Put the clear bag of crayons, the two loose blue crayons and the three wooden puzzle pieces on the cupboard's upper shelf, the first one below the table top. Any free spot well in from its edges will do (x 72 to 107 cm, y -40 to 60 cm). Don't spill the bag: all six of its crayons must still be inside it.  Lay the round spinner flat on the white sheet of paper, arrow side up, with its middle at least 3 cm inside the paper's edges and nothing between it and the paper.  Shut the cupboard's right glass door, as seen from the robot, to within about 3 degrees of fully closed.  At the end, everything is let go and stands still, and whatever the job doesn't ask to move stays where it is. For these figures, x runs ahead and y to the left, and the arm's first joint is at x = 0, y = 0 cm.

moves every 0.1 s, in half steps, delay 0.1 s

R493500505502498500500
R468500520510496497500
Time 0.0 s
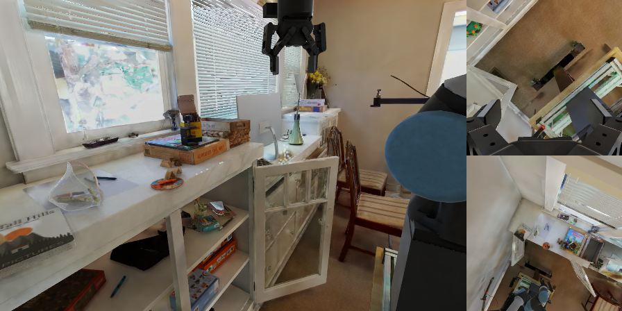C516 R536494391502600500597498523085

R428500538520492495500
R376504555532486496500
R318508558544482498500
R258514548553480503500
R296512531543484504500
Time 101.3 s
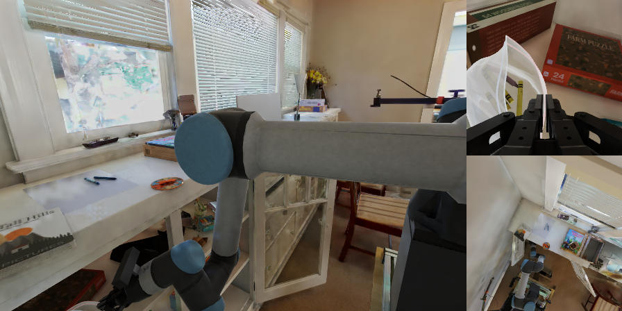C516 R408635368415553503493483598003

R487528510501492504497
R495516505
R498508502
R500504500
hold
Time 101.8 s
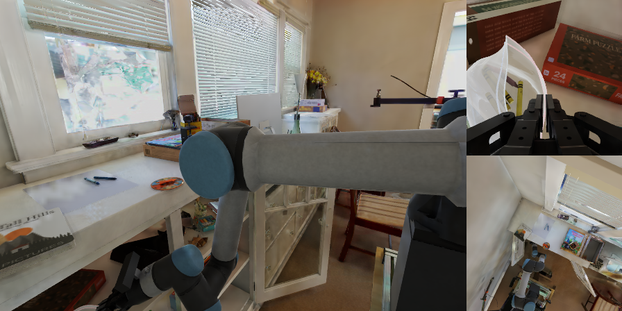C516 R405639369414551499489482598003

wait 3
R488502500499500496497
R476502499
R464502501501500492497
R464500499501500494497
R460498499501500494497
R455496498501500494497
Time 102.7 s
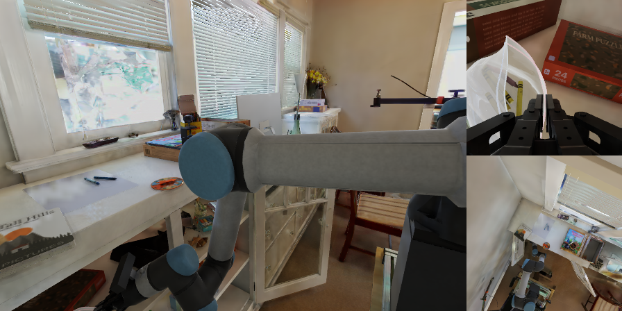C516 R403641370415553499488483598003

R451494498501500492497
R457494498501500494497
R455494498501500494497
R453492498501500494497
R449492499501500494497
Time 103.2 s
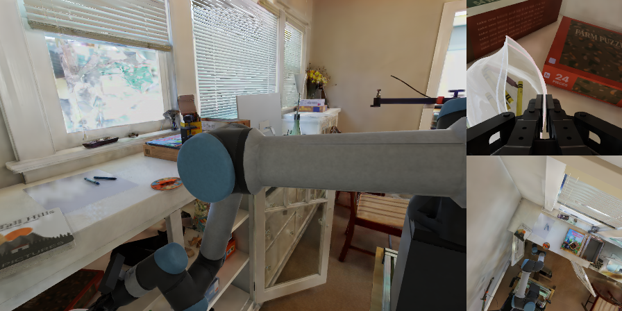C516 R397642369418557499487483598003

R455492498
R455496498
R455500498
R457504498500500498497
R461508497
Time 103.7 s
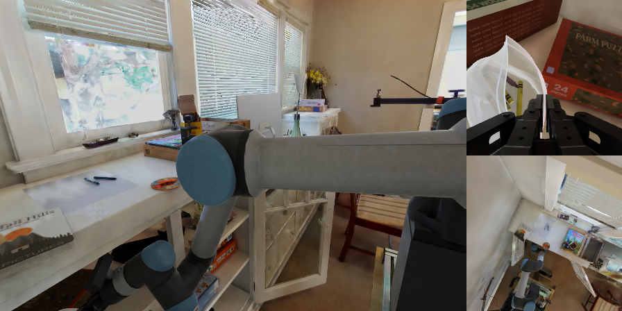C516 R390641370419559499487483598003

R467512496
R473516495
R477520495
R483516496
R489512495
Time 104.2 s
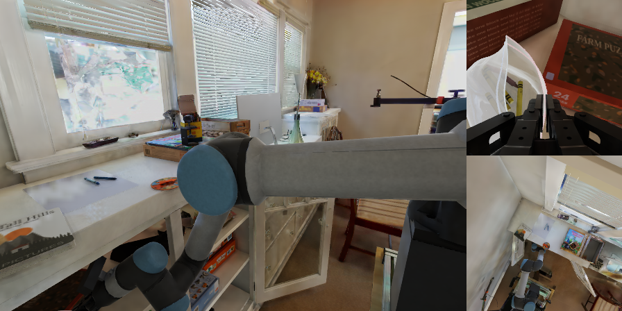C516 R386643370419559499487483598003

R494506497
R496502497500500498514
R497500496500500498513
R499498496500500498513
R500498498500500500513
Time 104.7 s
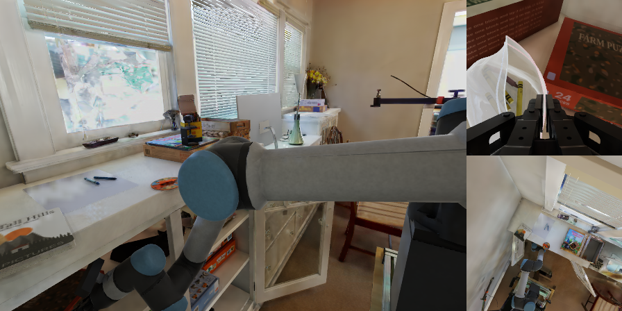C516 R385645369420560499487484598005

R508486499500500500508
R516476500
R516472502
R521466503502500502508
R523460505502500502508
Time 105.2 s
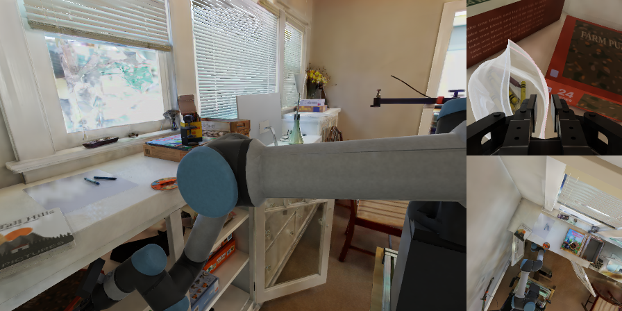C516 R386644369420560499487484598016

R521462505502500502508
R515468508500500502508
R507476507
R503482508
R499486508
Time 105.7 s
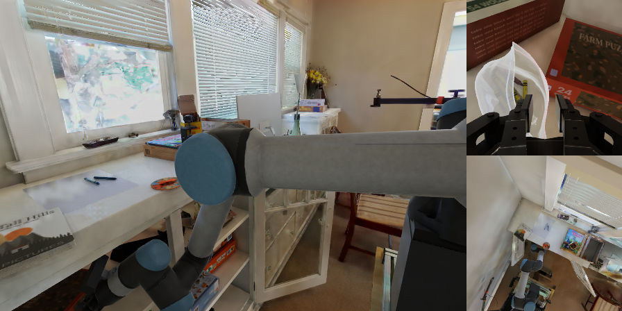C516 R390641368420561499486484598024

R497486508
R497488508
R497490506
R498494502
hold
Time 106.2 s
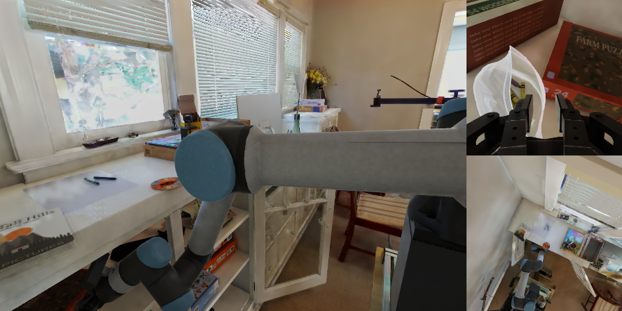C516 R389639369420560499487484598024

hold
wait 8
R509506493
R535510475500502498500
R572514448497506496500
R615514422496510497500
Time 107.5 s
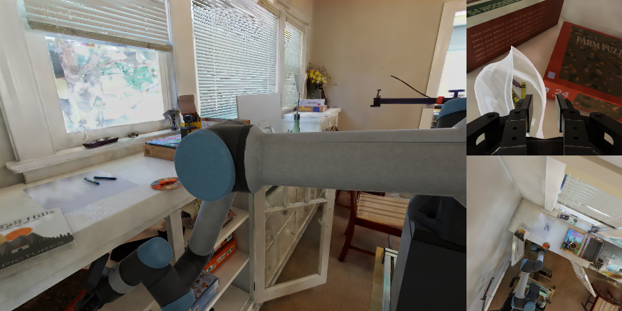C516 R391640368420560499487484598024

R656506399493514495500
R687496385493516495500
R704482382493516495500
R705468390493516495500
R686460407494514497500
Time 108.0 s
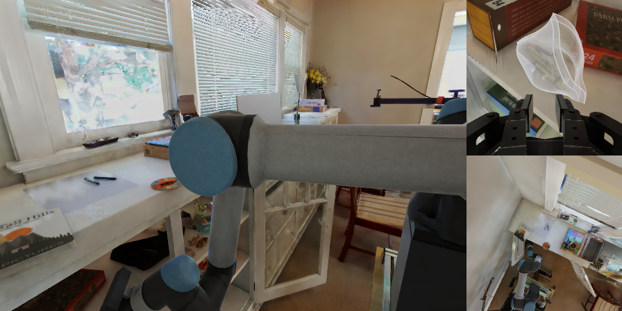C516 R414641353422562503493487599024

R644462431496512499500
R597468455496508501500
R555478475
R529486488
R511490494
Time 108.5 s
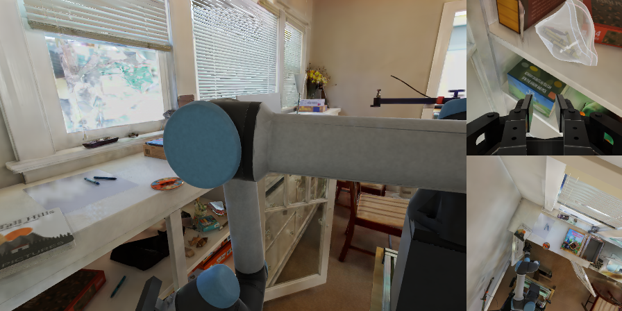C516 R434637343423564506498489599024

R504492497
R500494500
R498494500
R498496500
hold
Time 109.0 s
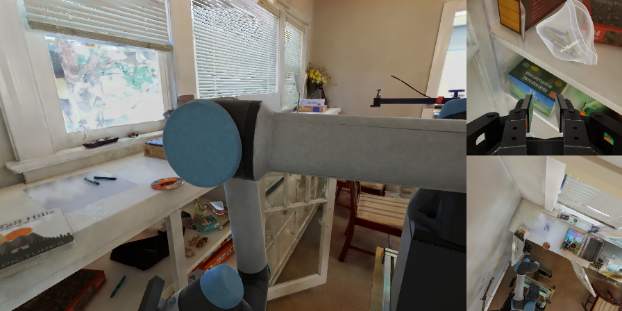C516 R435636343423563506499489599024

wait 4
R496490503
R487458512
R475412521498504498500
R464356535498506498500
R460302546496508499500
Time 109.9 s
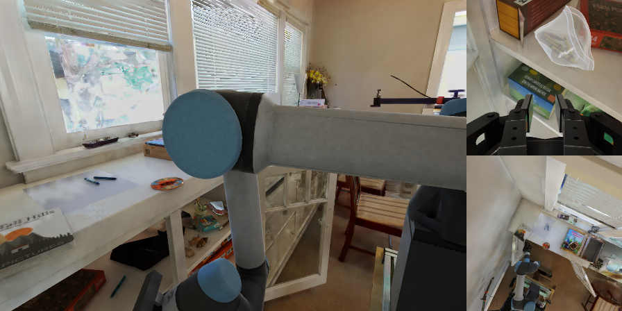C516 R434631344423563506499490599024

R467258553496510501500
R477302543496508501500
R494284543496508501500
R511274539494508501500
R529258537494510501500
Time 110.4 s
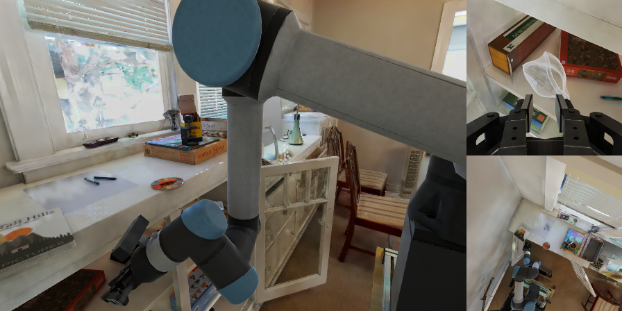C516 R429600350423563508503491600024

R545258532494510501500
R556278527494510501500
R559314520496508501500
R552364513496506501500
R538412509
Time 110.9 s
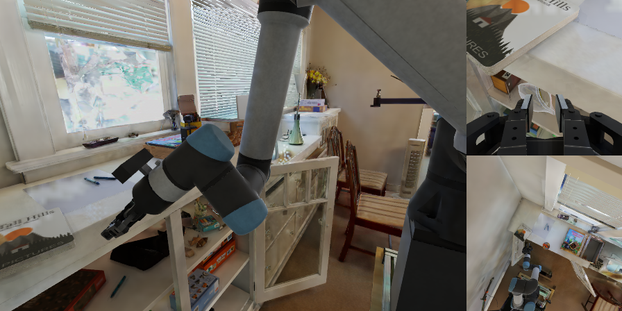C516 R434566354423563510508494600024

R523452505
R513476504
R506490503
R504498503
hold
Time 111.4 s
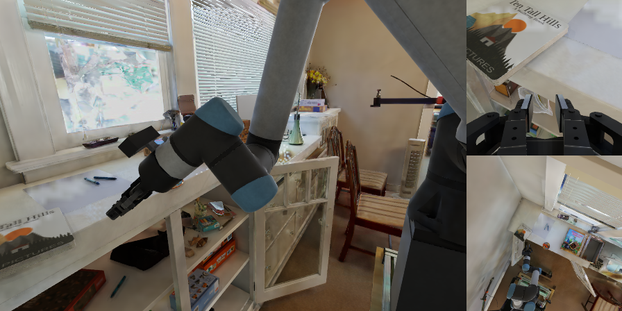C516 R438557355423563510509495599024

hold
hold
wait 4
R487502512
R456504546500502498500
R410506601497504496500
